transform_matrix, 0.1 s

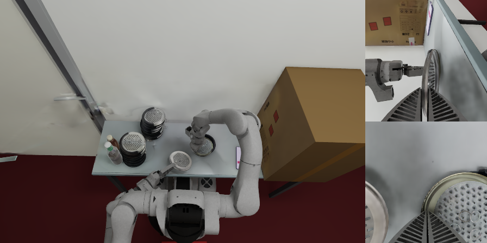R 407 -72 25, 0 -1 -100, 69 -73 0, 0. L 276 69 91, 69 -71 -16, -11 11 -99, 9. Camera -152 25 1295, 53 0 -85, 4 -100 3
right matrix: 0.726 0.688 -0.004 0.407 0.688 -0.726 -0.007 -0.072 -0.008 0.002 -1.000 0.025; gripper: 0.000
left matrix: -0.718 -0.110 0.687 0.276 -0.696 0.114 -0.709 0.069 -0.001 -0.987 -0.158 0.091; gripper: 0.009

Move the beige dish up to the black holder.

right matrix: 0.724 0.690 -0.002 0.406 0.690 -0.724 -0.004 -0.068 -0.004 0.002 -1.000 0.026
left matrix: -0.718 -0.109 0.687 0.276 -0.696 0.113 -0.710 0.069 0.000 -0.988 -0.157 0.091; gripper: 0.000
